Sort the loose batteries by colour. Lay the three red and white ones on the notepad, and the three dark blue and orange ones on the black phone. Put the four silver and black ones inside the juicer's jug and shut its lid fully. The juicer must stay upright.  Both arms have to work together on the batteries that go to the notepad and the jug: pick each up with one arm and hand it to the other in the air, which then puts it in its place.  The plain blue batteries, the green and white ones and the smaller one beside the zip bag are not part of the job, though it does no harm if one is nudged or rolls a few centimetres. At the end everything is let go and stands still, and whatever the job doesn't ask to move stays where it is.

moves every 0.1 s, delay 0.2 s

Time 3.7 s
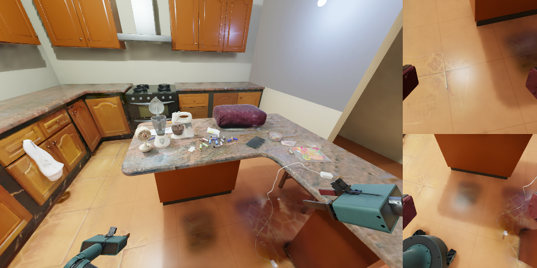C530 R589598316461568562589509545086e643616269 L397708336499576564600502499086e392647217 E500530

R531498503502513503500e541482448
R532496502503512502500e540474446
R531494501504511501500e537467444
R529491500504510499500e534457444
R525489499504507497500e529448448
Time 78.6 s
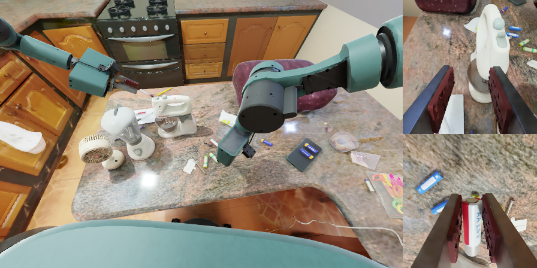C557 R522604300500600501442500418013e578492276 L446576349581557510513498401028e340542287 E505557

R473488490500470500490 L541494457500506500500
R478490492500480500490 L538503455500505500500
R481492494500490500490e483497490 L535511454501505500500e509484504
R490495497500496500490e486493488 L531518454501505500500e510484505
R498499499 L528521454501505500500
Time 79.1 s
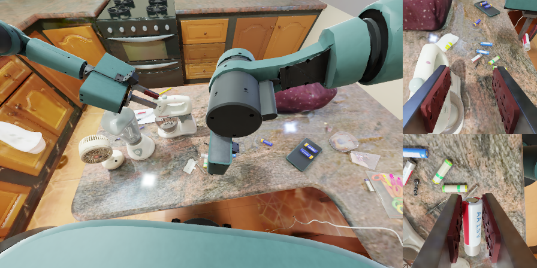C557 R509598295499600501488501401013e574495279 L466571328582557502504498400032e344535290 E505557

L528523454500506500500
L529524454500506500500
Re495495493 L532526465501504500500
Re494494491 L535527476
L528520485e557454509
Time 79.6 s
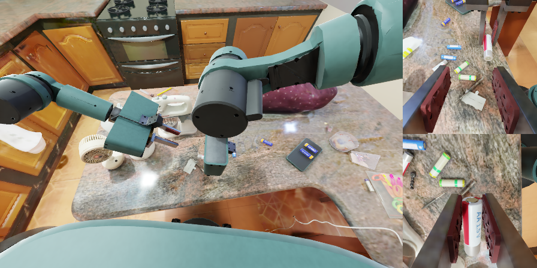C557 R507597294500600500492500400013e570494276 L484585301582557494494498400032e355525296 E505557

L519510497
L508506499
L501502499
hold
hold
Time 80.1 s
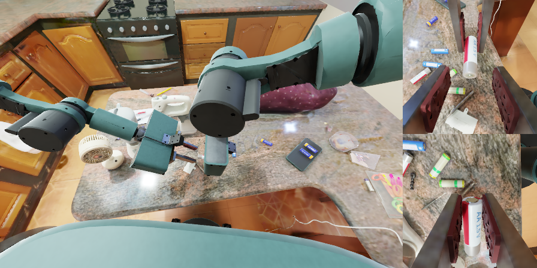C557 R507597294500600500492500400013e569493274 L495593295582557493492499400032e376509300 E505557

hold
hold
L509505500
L517511500
L516513498
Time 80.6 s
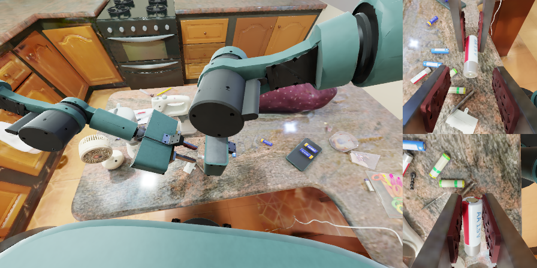C557 R507597294500600500492500400013e569493274 L495593295582557493492499400032e377509300 E505557

L513510498e520502506
Re496496493 L507506498500501500475e509503504
Re495495492 L502502500499500500475
L500500500500501500489
L500500500500500500495
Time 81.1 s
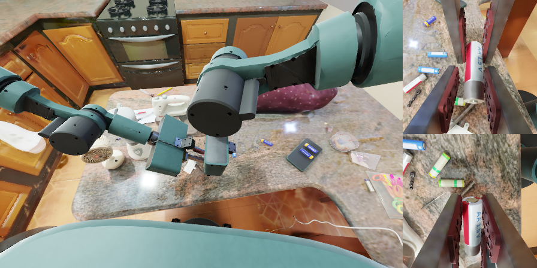C557 R507597294500600500492500400013e568492273 L501597295582557493492499400016e387508303 E505557

L500500500500500500495
L500500500500500500495
R500499500500500500515
R501500500500500500515
R510500506500500500507 L494495501
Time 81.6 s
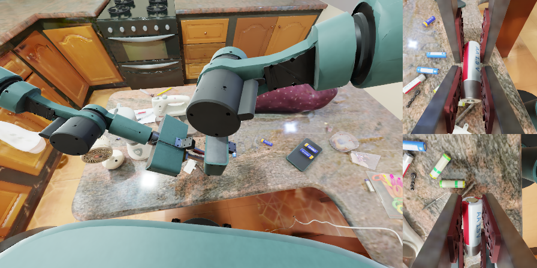C557 R507597295500600500492501400017e568492272 L502597295582557493492499400013e386509303 E505557

R518499511 L487489501
R517504527500514500493 L474479509
R513508542500527500493 L463470515
R510510546500533500500 L459468525500496500490
R508512545500537500500 L458467532500494500490
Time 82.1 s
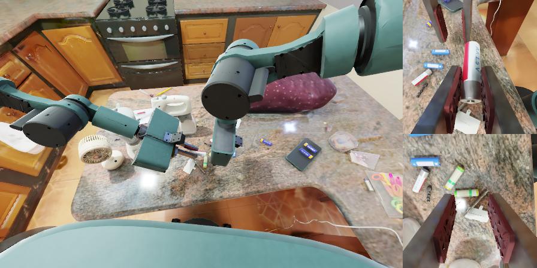C557 R513598303500600501478501403022e570493274 L493591297581558492491499400014e372513300 E505557

R505526534500532500500 L459468533499494499490e454529475
R503539523500527500500 L459468533499493499490
R502536511500514500500 L458469533500493500490
R500528502 L458470533500493500490
R500514500 L455477535500493499490
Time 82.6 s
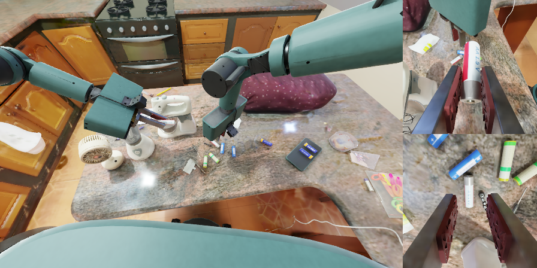C557 R517611322500600501428501431021e566503281 L471574314582558500501499400013e345529288 E505557

R500503500 L454485536500494499490
L453496537499494500490
L453506536500494500490
L455518534500493499490
L456526533499493499490
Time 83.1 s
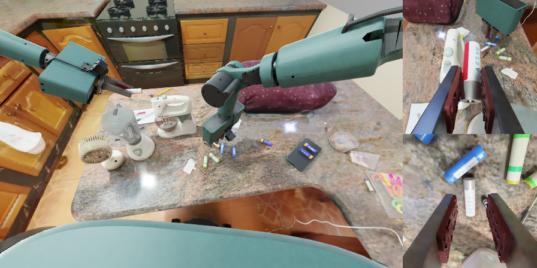C557 R516616322500600501427500431021e565506283 L449565331581558509511500401013e335535279 E505557

L458531532499494500490e494511493
L461534531499493500490e496509495
L461534530499495500490
L461535530500497500490
L466541526
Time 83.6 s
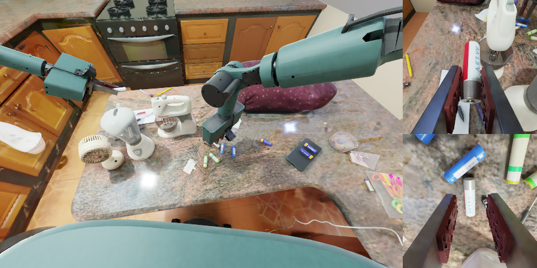C557 R516616322500600501427500431021e565506283 L426579350580557519523500403013e331542274 E505557

L469546524
L479550516
L488552510
L495539503
L499525500
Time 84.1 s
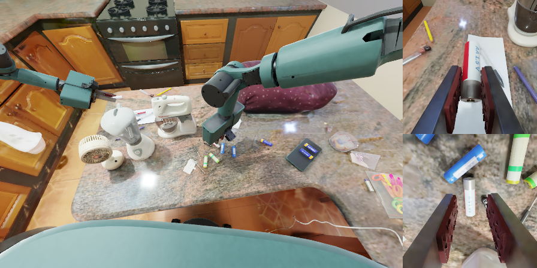C557 R516616322500600501427500431021e565506283 L407605365579557522526500404013e333550279 E505557

L501511500
L501503500e500507499
Le499506498
hold
hold
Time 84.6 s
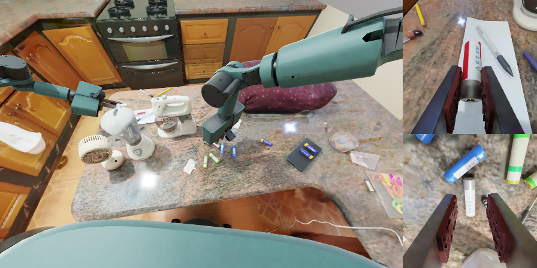C557 R516616322500600501427500431021e565506283 L407614365579557521526500403013e334554281 E505557

hold
hold
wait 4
R500511501499499500500 L499510499
R500522503499498500500 L499521498
R500523502 L499527498
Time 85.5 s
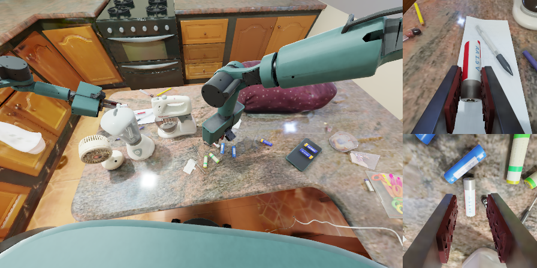C557 R516617322500600500427500431021e564507284 L407615365579557521526500403013e334555281 E505557

R500521500 L499528499
R500514500 L500520499e502518500
R500509500 L501511499e501517497
R500507500 L500508498500500500514
R500507500 L500503499500500500513
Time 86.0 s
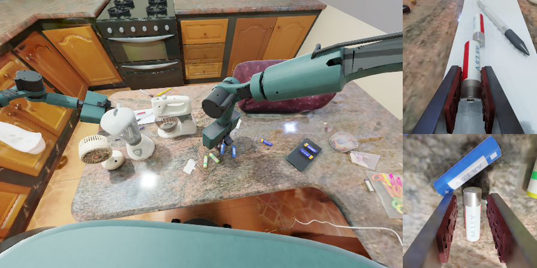C557 R516627323500600500428500430021e563513287 L406626365579557522526500404013e335561282 E505557

R500504500 L500501500500500500505
R500502500
R500500500500500500486 L499491500e498505496
R500499500500500500486 L498482500e496503494
R500488500500500500494 L495465498
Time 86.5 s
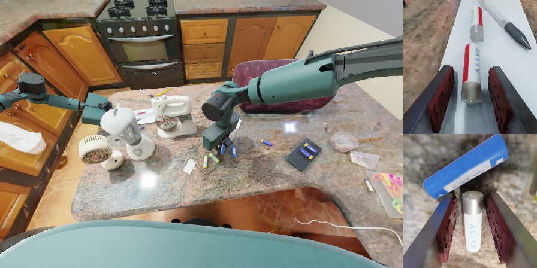C557 R516629323500600500428500430021e562514287 L406628364579557521526499404026e336563282 E505557

R500478500500499500494 L494448498
R499459498500489500494 L497438498501501500500
R498445494500479500490 L500438496501503500500
R492448477501474500490 L518445489501504500500
R488456461501470500490 L535454481501505500500
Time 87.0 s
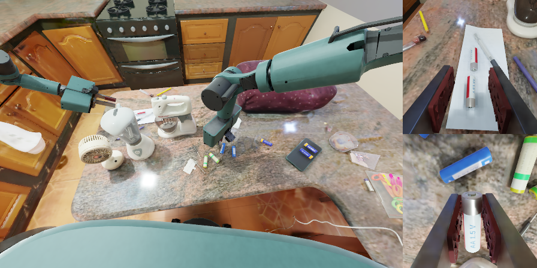C557 R516617322500600499438500422013e565508284 L404603363580557520526499403026e333557278 E505557

R484469451500469500490 L544461477501506500500
R483479447500470500490 L547466477500505500500
R487487459500481500490 L548468476501505500500
R491491474500491500490 L548469475501505500500e507477509
R496496487500496500490 L550474471501506500507e509475509
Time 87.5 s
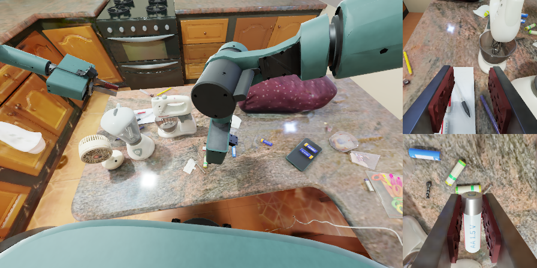C557 R509599299500600500486500401013e568494274 L425581352581557513517498401026e333550279 E505557

R500499497 L550477468501506500507
Re497497494 L549487464501505500500
Re496497493 L548495461501505500500
L546505458500506501500
L543512456500506501500
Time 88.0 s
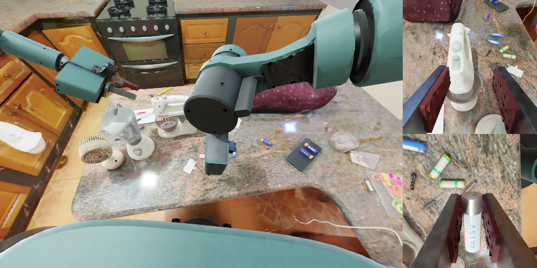C557 R507597294500600500492500400013e567491271 L449570337582557506508499400033e337541284 E505557

L539518455501505500500
L537522456501505500500
L537523456500506500500e523477516
L537524455500505500500e531468517
L540526465500503500500
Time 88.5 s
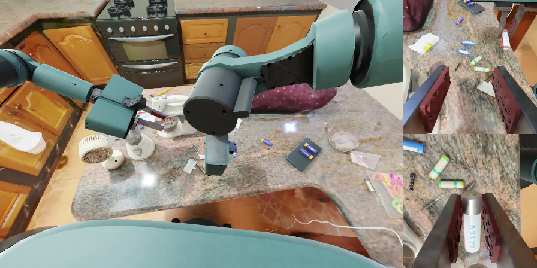C557 R507597294500600500492500400013e567491270 L472577313582557498499499400033e344535290 E505557

Re496498495 L541527475501503500500
Re496497494 L530523485
L519514497
L510507499
L502501500
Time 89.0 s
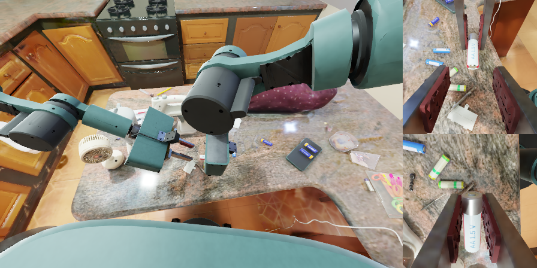C557 R508597294500600500492500400013e566490269 L493591296582557493492499400033e371512299 E505557

hold
hold
hold
hold
L505504500
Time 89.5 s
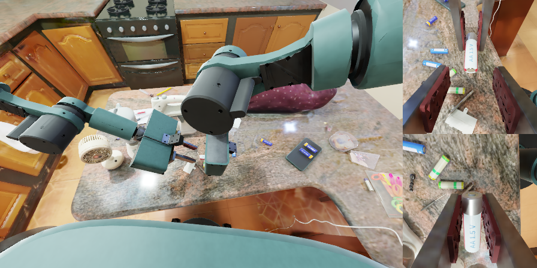C557 R508597294500600500492500400013e565490269 L494592295582557493492499400033e377508299 E505557

L510507500
L514510500
L517512499501500500500
L513510498
L508507499
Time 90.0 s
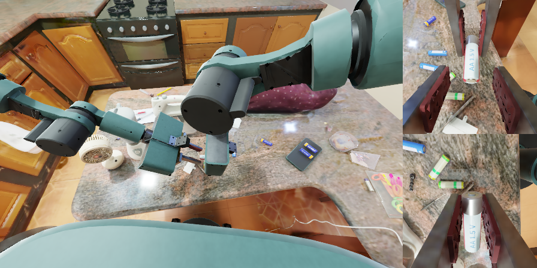C557 R507597294500600500492500400013e565490269 L499595295582557493492499400033e385505300 E505557

L504503500500500500475
L502501499500500500475
L501500500500500500489
L500500500500501500494
L500500500500500500494
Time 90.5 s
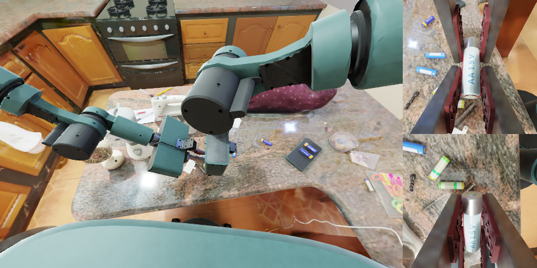C557 R508597294501600500492500400013e565490269 L502598295582557493492499400014e393503300 E505557

L500501500500500500495
R500500500500500500515
R500500500500500500515
R509500501500500500508 L493495500
R518499502 L487489501
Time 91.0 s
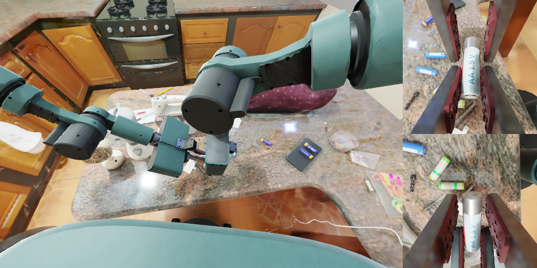C557 R508597294501600500492500400024e566490269 L502598295582557493492499400014e391505301 E505557

R533500511500503500500e521490498 L476478510
R544501519500506500500e529491501 L466471517500499500490
R549502525500510500500 L463469529500496499490e418574494
R551504529501513501500 L462469536499494499490
R551506529501513501500 L464469537499493500490
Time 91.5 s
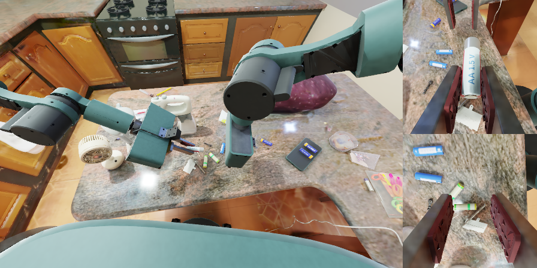C557 R523597300500600500486500401027e575487269 L491588300581558494492500400014e365520300 E505557

R551505528500513500500 L464470538499493500490
R551505528500514500500 L463470538499494500490
R551505529500514500500 L462470538500493500490
R550506529500513500500 L459478537500493499490
R550508528500513500500 L456485538500494500490
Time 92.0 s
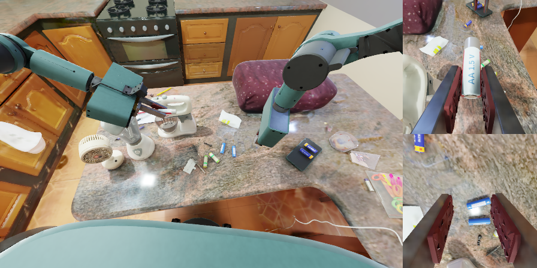C557 R551600315500600501462501408027e592487273 L471571320582558503504500400014e345534291 E505557

R537525520500510500500 L452497535499493500490
R522540512500506500500 L450507533500493500490
R510534505 L450519529500494500490e483513480
R503524501 L451527524499494500490e484513479
R500512500 L452531521499493500490
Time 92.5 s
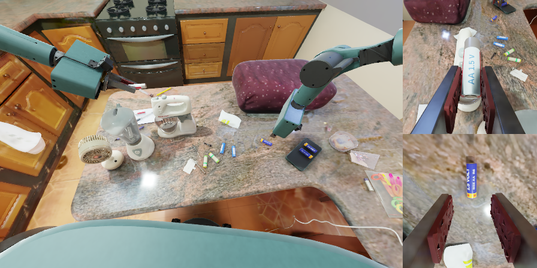C557 R570612327500600501446501416027e601493279 L447568339581557513515501401014e336540282 E505557

R500502500 L453535519500493500490
L453537519499495500490
L454537518499497500490
L459542517
L464546514
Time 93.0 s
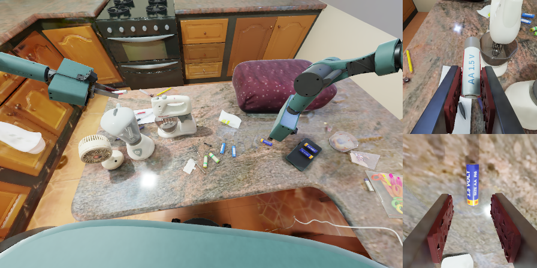C557 R570616327499600501446501416028e601496282 L422585351579557521525501403014e330549273 E505557

L474551509
L485553504
L493539501
L498525499
L500511500
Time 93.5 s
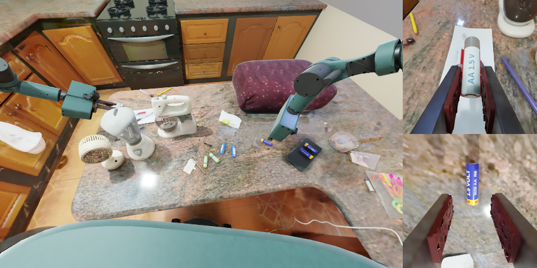C557 R570616327499600501446501416028e601496282 L408608357579557522526501403014e329555273 E505557

L499504499
hold
hold
R500511499 L499512499
R500522498500499500500 L498523499
R500523498 L498527499
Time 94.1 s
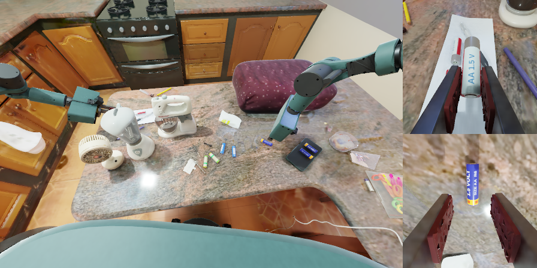C557 R570617327499600501446501416028e601497282 L407615357579557521526500403014e330557274 E505557

R500520499 L499528499
R500514499 L499520499
R500509500 L500512499
R500507500 L500506499499500500514
R500507500 L499503499499499500513e500509497
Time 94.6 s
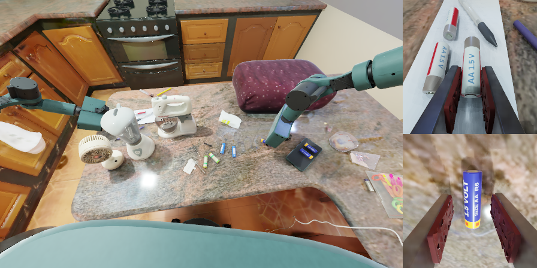C557 R570626327500600501447501415028e599501286 L407626356579557521526500403014e331560276 E505557

R500504500500500500489 L499501500500500500505e499510496
R500501500500500500489 L499503498
R500500500500500500486 L499492498
R500499500500500500489 L498481499
R500490500500500500494 L495465500
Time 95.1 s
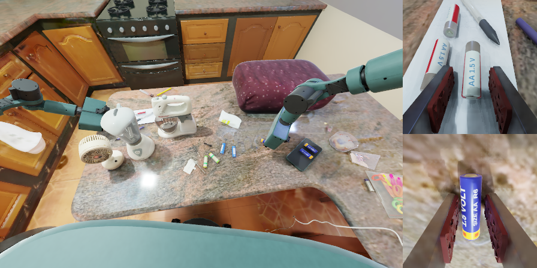C557 R570629326500600501447500415016e598502287 L407627357579557521527499404027e331562275 E505557

R500481500500500500494 L493451499
R509468494500505500494 L493445500
R518458487500509500490 L493446500
R532473477501513500490 L495460500
R544490470501516500490 L496474500
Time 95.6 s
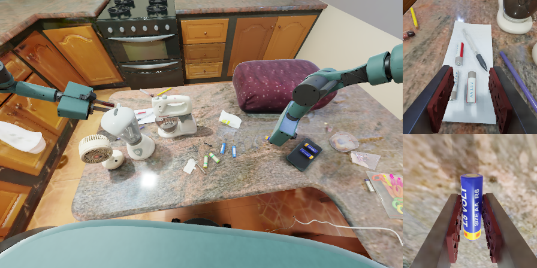C557 R572622326500600501444501417014e600498283 L404608356579557521527499404027e329557272 E505557

R547498468500516500490 L497487500
R544502469500515500490 L499497500
R532503478500509500490
R522502485500505500490
R510500493
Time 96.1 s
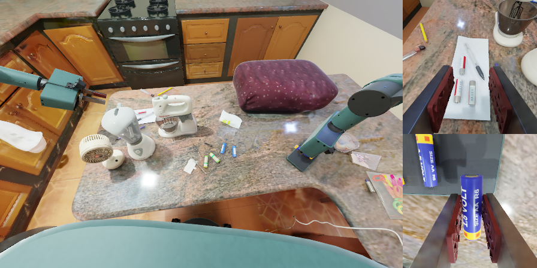C557 R595616309501600501423501436014e612487268 L403595356579557521526500403027e328554270 E505557

R502499499
hold
hold
R501509499
R502518499
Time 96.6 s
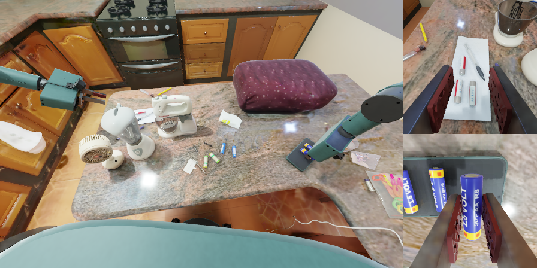C557 R599616307501600501421501439014e614486266 L403595356579557521526500404027e328555270 E505557

R502521499
R501521499
R500515499
R500509499
R500505500500499501514
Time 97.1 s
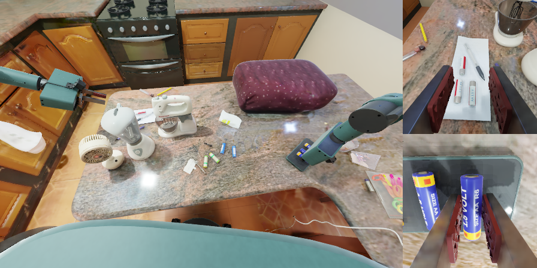C557 R599624307500600501421501439014e613490272 L403595356579557521526500404027e328555270 E505557

R500502500500499501512
hold
hold
R500491500
R500481500
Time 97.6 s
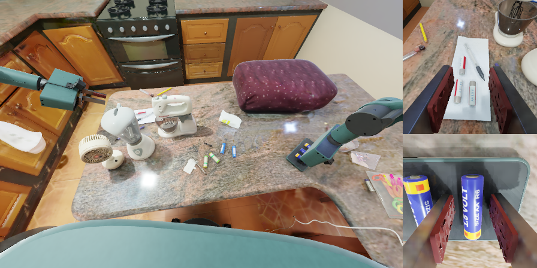C557 R599626307500600501421500438026e613491273 L403595356579557521526500404027e328555270 E505557

R500465500
R500453500
R499449501
R500447501
R500462501
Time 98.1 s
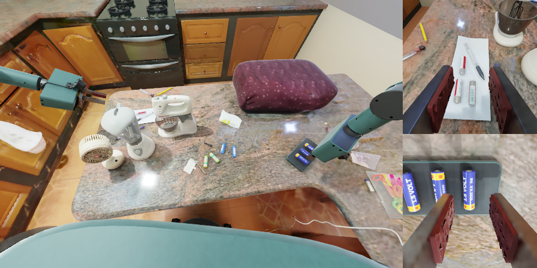C557 R599613305500600500422500438026e617484263 L403595356579557521526500404027e328555270 E505557

R499474502
R500488500
R500497500
hold
hold
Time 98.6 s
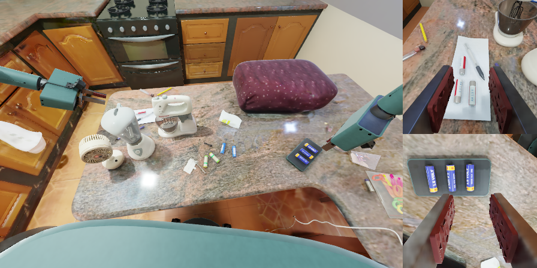C557 R600595305500600500422500438026e620479251 L403595356579557521526500404027e328555270 E505557

hold
hold
hold
hold
hold
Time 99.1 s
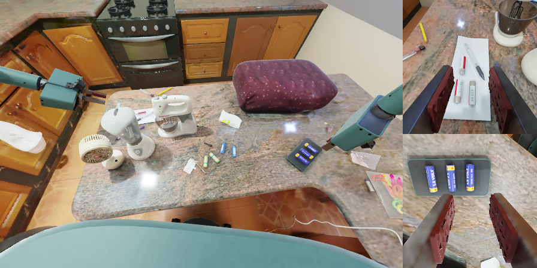C557 R600595305500600500422500438026e620479251 L403595356579557521526500404027e328555270 E505557

hold
hold
hold
hold
hold
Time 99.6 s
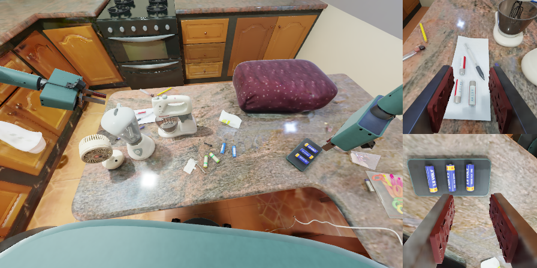C557 R600595305500600500422500438026e620479251 L403595356579557521526500404027e328555270 E505557

done
